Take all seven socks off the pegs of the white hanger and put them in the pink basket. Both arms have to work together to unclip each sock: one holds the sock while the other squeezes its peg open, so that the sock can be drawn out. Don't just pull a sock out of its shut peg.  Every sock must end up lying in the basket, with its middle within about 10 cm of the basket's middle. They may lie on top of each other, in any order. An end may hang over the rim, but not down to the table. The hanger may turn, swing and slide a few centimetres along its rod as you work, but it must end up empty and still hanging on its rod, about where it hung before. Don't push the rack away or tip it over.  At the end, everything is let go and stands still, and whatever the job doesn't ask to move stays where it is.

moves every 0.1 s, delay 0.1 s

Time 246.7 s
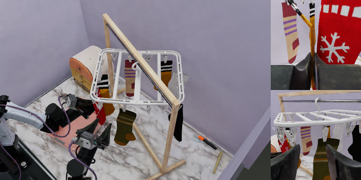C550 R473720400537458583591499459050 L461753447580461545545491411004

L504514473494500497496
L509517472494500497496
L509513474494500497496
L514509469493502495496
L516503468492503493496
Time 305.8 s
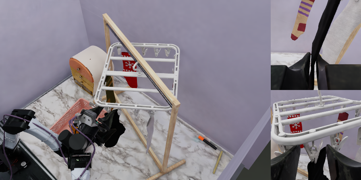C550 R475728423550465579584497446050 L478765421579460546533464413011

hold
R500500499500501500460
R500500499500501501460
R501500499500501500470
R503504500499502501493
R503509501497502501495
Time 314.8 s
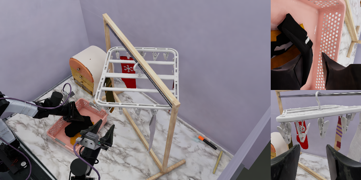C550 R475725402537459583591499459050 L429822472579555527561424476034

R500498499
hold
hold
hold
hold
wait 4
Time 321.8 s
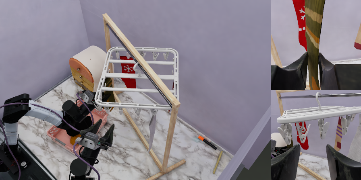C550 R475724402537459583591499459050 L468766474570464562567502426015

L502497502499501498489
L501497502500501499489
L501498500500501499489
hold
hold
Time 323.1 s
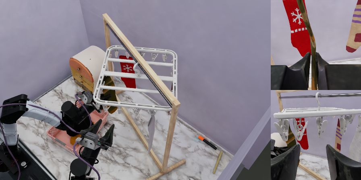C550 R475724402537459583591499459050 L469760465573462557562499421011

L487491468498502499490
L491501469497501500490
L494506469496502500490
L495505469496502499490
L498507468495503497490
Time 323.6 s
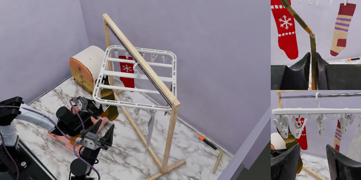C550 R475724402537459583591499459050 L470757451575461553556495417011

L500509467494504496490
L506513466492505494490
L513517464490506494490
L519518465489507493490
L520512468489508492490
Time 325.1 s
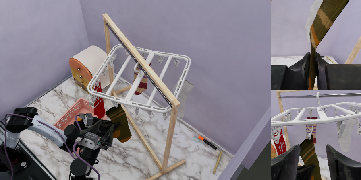C550 R475724402537459583591499459050 L483764429579460547536469412011

L503502493496502498490
L504502493496502498490
L504502493497501498490
L503503494
L501503495
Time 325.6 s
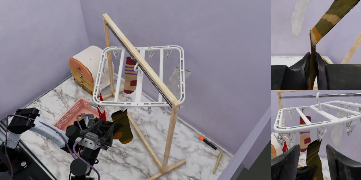C550 R475724402537459583591499459050 L485765427579460546534465412011

L499501496
L498499496
L498499496
L498499497
L498499499
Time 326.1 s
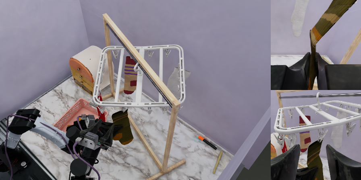C550 R475724402537459583591499459050 L485766426579460546533465412011

hold
hold
hold
hold
hold
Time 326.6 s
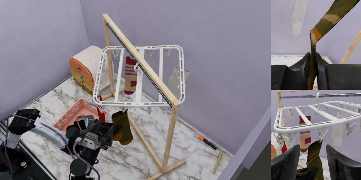C550 R475724402537459583591499459050 L485765426579460547533464413011

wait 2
R510503511503499501500
R520507521506499503500
R525507525509498504500
R524511534508496504500
R520509534507494503500
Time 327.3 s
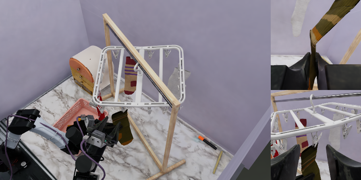C550 R483727409540457581590504457050 L485765426579460547533464413011

R518503529508495502500
R510494515509496500500
R505486511509496499500
R503482509509497498500
R505482511507497498500
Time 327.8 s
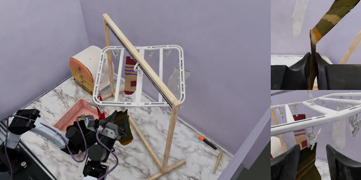C550 R489732419539458582591507460050 L485765426579460547533464413011

R505486511506498499500
R504488508505499499500
R503488506505499499500
R503487505505499498500
R503488505505499498500
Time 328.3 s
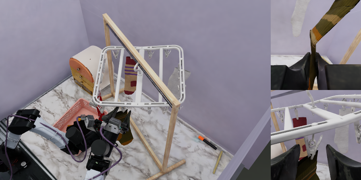C550 R491731424538456581592508462050 L485765426579460547533464413011

R504489505504499498500
R503490503504499499500
R502489500504500499500
R501489498504500499500
R500490497504500499500
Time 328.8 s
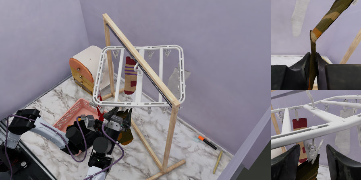C550 R492730426537456582592508462050 L485765426579460547533464413011

R500490497504500499500
R500491498504500499500
R500492498503500499500
R501494498
R501497499
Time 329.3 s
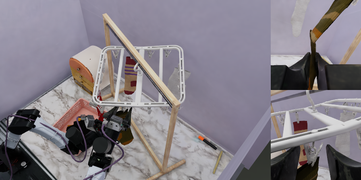C550 R492728426537453580592508462050 L485765426579460547533464413011

R501498499
hold
hold
hold
hold
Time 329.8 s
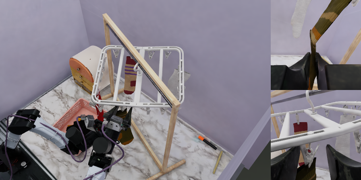C550 R492728426537453580592508462050 L485765426579460547533464413011

hold
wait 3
R497501501500500500494
R495502503500500500494
R495502503500500500460
R497502502500501500463
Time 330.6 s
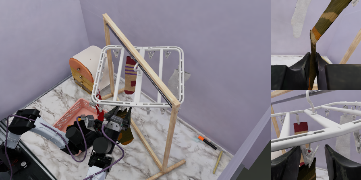C550 R492728426537452580592508463039 L485765426579460547533464413011

R497503502500501500474
R496503502500500500495
R497503502499500500495
R498504502499501500495
R498504502
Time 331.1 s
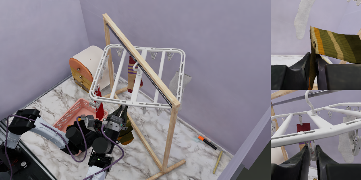C550 R492727426537452579592509463013 L485765426579460547533464413011

R498504501
R500504501
R500503500
R500503500
R500503500
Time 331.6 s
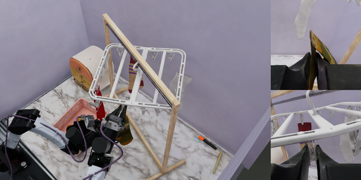C550 R491727426537452580592508462013 L485765426579460547533464413011

R500503500
R500503500
R500503500
R500503500
R500503500
R500503500
R500503500
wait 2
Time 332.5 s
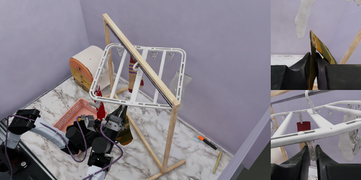C550 R491728426538452579592508462013 L485765426579460547533464413011

hold
hold
hold
hold
hold
hold
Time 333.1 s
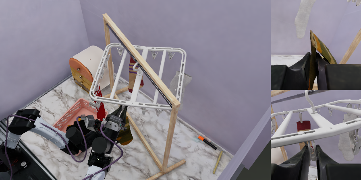C550 R491729426538453580592508461013 L485765426579460547533464413011

hold
L489509496498502503490
L478518492496503506490
L473519490495503506490
L465500491492504503490
L459486495491505500490
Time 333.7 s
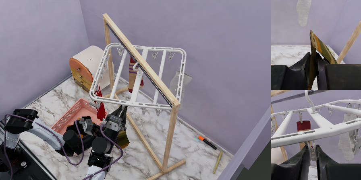C550 R491729426538453580592508461013 L479775423585469544533467412011

L452484500490505501490
L464483501491504499490
L467489504491505501490
L468498507492507505490
L461506509492509509490
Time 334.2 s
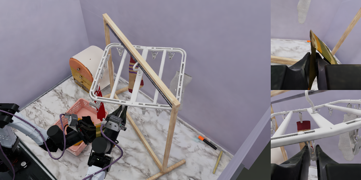C550 R491729426538453580592508462013 L464770423587474541529460413011

L470500507493507505490
R500499500500499500538 L471497512493506504490
R500499500500499500538 L472504514493507507490
R500499500500500500529 L465513517493508511490
R501499499 L473507514494506508490
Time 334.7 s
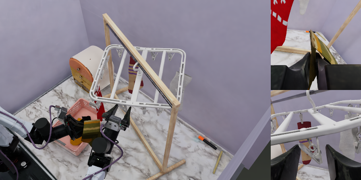C550 R491729426537453580592508462049 L450769427592483535524455414011

R502499499 L475505516492505508490
R501499499 L478512520490505512490
R502499499 L476519527489504516490
L475519533485503517490
L478519532483503517490
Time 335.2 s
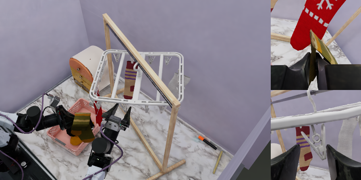C550 R491728426537452580592508462050 L437769439594497533527448419011

L487517525484503515490
R495499487 L489517522483503513490
R489499474 L490518520482503511490
R487500470 L491513520484501508490
R487500469 L493516519485500506490
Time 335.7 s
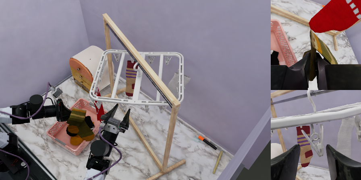C550 R489727419536451579592508462050 L430781451592524532540439431011

R491504475497501501500 L497520515486499504490
R493512477494501501500 L498527518486498504490
R496514487493501501500 L500521514490498502490
R498511486492502500500 L499529515489497503490
R501509485490502500500 L500531516489497503490
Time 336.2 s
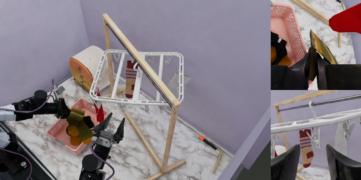C550 R485722407536448577592508463050 L427791456589536529546432443011

R503509481489502499500 L501535521488495503490
R503507485491502499500 L502526518491496501490
R504502485491501498500 L505524518491495500490
R504500487489500497500 L507522520491495499490
R505495482489500497500 L507526525490493500490
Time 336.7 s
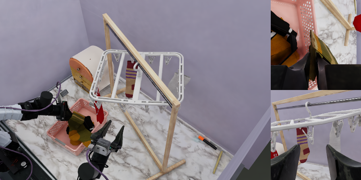C550 R486722397539452579591505459050 L426805462584547527554428456011

R503496487490499497500 L505523522492494500490
R498498494493497498500 L506519518493495499490
R496502503494496499500 L508512516495495497490
R497504508495497500500 L509511517496495497490
R500505509496498501500 L508511516497495498490
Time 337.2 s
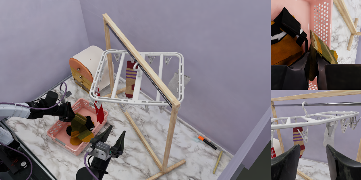C550 R486719391538455581591501458050 L426815466581553526559426467011

R501502507497498500500 L507508515498496498490
R501500506 L506505514498496498490
R500499505 L506504514499496498490
R500499503 L505503515499496498490
L506503515500496498490
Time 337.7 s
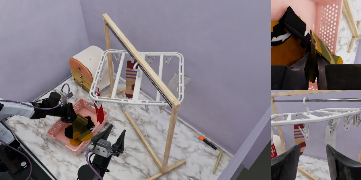C550 R486720394537458583591500460050 L427820468579556525561426473011

R500498499 L506503516500496498490
R500498499 L506500514501496498490
R501498499 L506497513501497497524
R501499499 L506494512502497497524
L506493512502497497522
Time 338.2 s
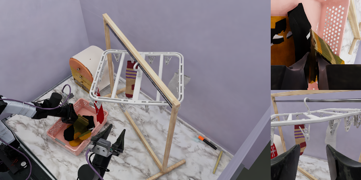C550 R486720394536458583592499460050 L427823469578558524563426477022

L506494512502498497500
L506494512503498497500
L506494511503498497500
L506492508503499497500
L505491506502499498500
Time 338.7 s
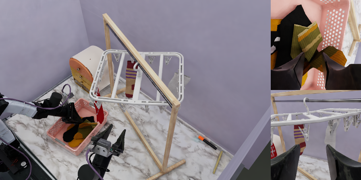C550 R486720393536458583591499460050 L427823471578556526562425477034

L503493505
L501497503
L499501501
L498503500
L498502499
